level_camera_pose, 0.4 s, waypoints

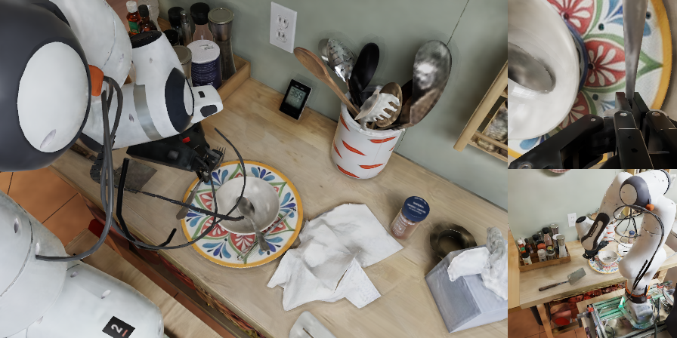R -102 761 510, 21 97 -12, -88 24 41, 7. Camera 821, 1 82 57, 100 -1 0
R474690378521597488412524541007

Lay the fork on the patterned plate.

R477695377523597489413526541000
